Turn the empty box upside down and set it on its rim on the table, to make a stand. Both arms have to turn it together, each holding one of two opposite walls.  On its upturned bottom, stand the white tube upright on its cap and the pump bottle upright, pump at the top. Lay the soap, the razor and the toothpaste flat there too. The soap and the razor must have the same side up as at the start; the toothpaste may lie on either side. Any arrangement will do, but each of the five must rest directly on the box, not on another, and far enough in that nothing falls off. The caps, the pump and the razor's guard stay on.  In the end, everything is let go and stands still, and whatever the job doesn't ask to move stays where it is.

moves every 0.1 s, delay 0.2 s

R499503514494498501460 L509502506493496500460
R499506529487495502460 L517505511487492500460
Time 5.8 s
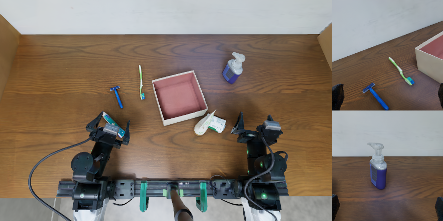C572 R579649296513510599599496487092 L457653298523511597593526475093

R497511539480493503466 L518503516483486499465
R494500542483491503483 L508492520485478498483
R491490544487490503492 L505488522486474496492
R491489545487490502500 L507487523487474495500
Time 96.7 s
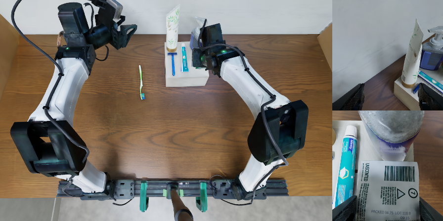C572 R539659362496581559600502504053 L472622370564528572575501434054

R500498500
R499498500
R499498500
hold
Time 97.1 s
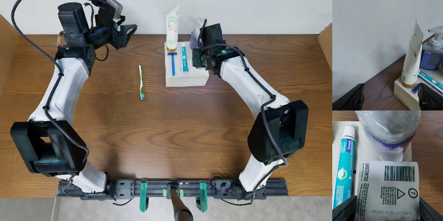C572 R540659363497581559600501504053 L472622370564528572575501434054

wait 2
R501507497
R502516495
R503526492
R504529489496500499490
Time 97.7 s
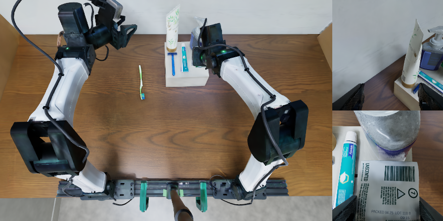C572 R539658364496579561600502504053 L472622370564528572575501434054

R503523492
R503521493
R503522493497500499490
R503523493496500499490
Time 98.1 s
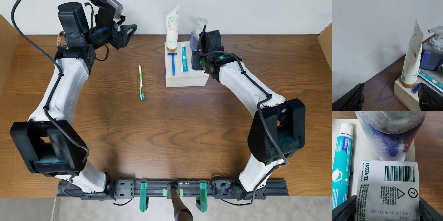C572 R539663363496578562600502504053 L472622370564528572575501434054

R503524493496500499490
R503522493496500499490
R503523495495500498490
R502523498495500498490
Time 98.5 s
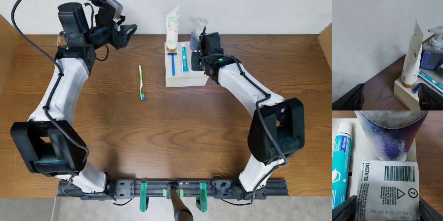C572 R539665363495577563600503504053 L472622370564528572575501434054

R501522499495500498490
R501518499496500499490
R501512499
R501509499
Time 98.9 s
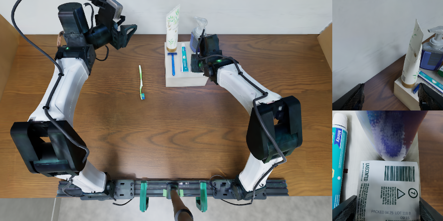C572 R539668363496579561600502504053 L472622370564528572575501434054

R501509499
R501509499
R501508499
R501507499
R501504499
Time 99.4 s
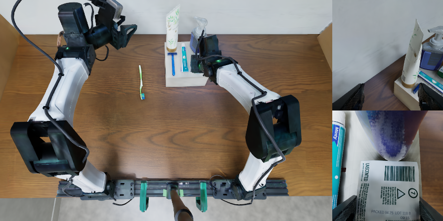C572 R539669363496580561600502504053 L472622370564528572575501434054

R501502500
hold
hold
R501501500500500500514
R501500500500500500513
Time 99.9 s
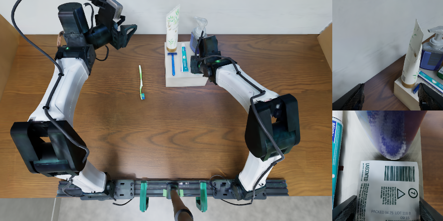C572 R539671363496580560600502504053 L472622370564528572575501434054

R501500499500500500508
R500501499
hold
hold
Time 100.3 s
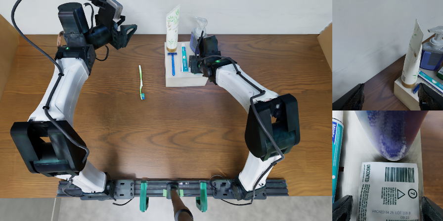C572 R539671363496580560600502504065 L472622370564528572575501434054

R500497500
R500493501
R499486502
R498477505
R498466506
R498459505
R503447503503500501500
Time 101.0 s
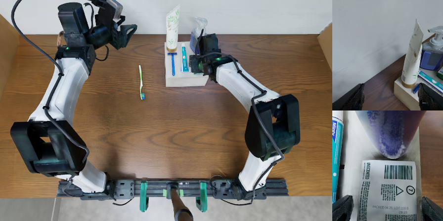C572 R540669363497582558600501504065 L472622370564528572575501434054

R507434504504500501500
R517428501506500502500
R528425499508500502500
R537429494507499502500
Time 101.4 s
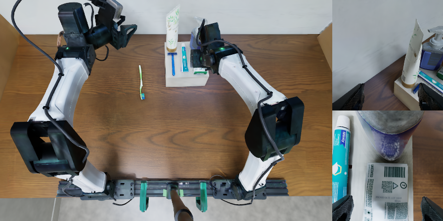C572 R540659362498584554600500503065 L472622370564528572575501434054

R538433492507498502500
R537437490506497501500
R536439489506496501500
R522451493506496501500
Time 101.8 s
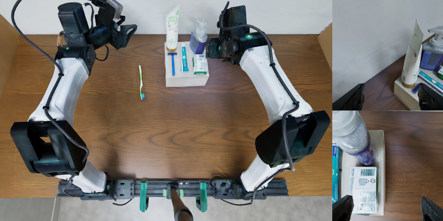C572 R553643360500583556600500500065 L472622370564528572575501434054

R509465496506496501500
R499477497505496501500
R497482496503497501500
R497483496503497501500
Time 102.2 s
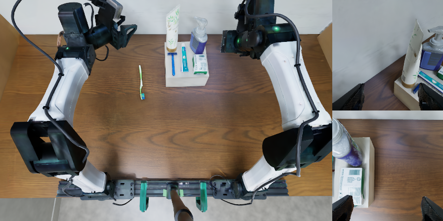C572 R562633359499582557600501501065 L472622370564528572575501434054

R498482496504498501500
R498483497504498501500
R499486498503499500500
R499492500
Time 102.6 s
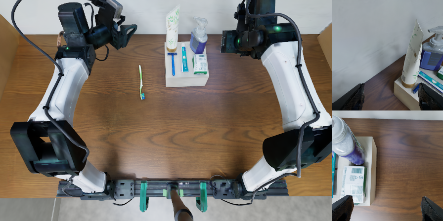C572 R561632358497582558600501503065 L472622370564528572575501434054

hold
R501503500
R501503500
R500503500
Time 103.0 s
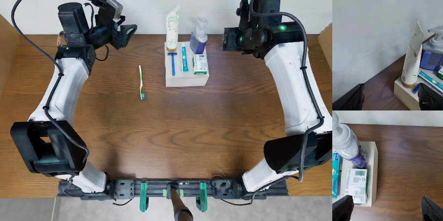C572 R561628358497580560600501503065 L472622370564528572575501434054

R500503500
R501502500
R501502500
R500502500
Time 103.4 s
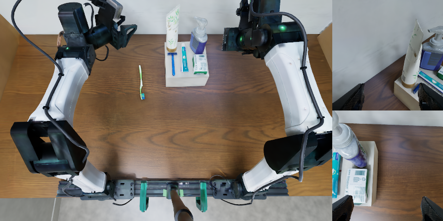C572 R561628358497580560600501503065 L472622370564528572575501434054

hold
R500502501
hold
hold
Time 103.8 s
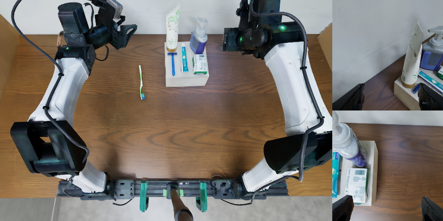C572 R561629358497580560600501503065 L472622370564528572575501434054

hold
hold
hold
hold
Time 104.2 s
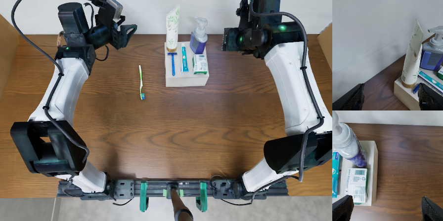C572 R561629358497580560600501503065 L472622370564528572575501434054

done
